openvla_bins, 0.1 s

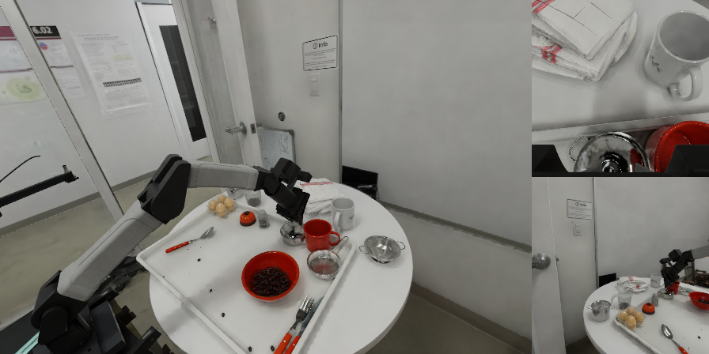R 103 154 783, 55 45 71, 70 21 -68, 35. Camera 575, -15 -89 -44

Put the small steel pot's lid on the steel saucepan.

128 128 128 128 128 128 120
